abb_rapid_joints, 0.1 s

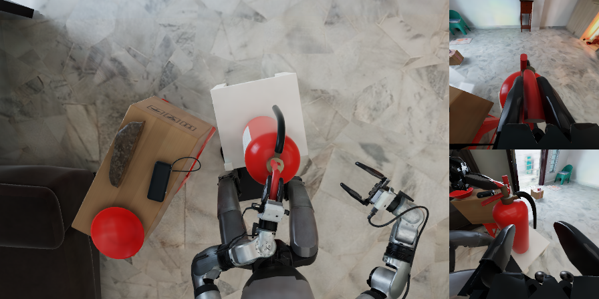R joints -9 -51 0 38 42 -12 72, 295 -266 844, 65 69 -30, 74 -68 3, 60. L joints -41 17 -53 -16 -65 34 63, 322 -61 857, 84 -34 -42, -36 -93 3, 19. Camera 625 -11 1757, -21 7 -97, -19 -98 -3
T_ROB_R: MoveAbsJ [-9.2,-50.9,0.4,38.0,41.9,-12.0,72.5], vmax, fine, tool0;
T_ROB_R: g_MoveTo 59.7;
T_ROB_L: MoveAbsJ [-40.8,17.1,-53.4,-15.7,-64.6,34.5,62.5], vmax, fine, tool0;
T_ROB_L: g_MoveTo 19.0;

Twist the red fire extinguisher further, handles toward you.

T_ROB_R: g_MoveTo 60.2;
T_ROB_L: MoveAbsJ [-39.6,7.0,-54.8,-9.8,-59.0,31.2,76.0], vmax, fine, tool0;
T_ROB_L: g_MoveTo 0.0;
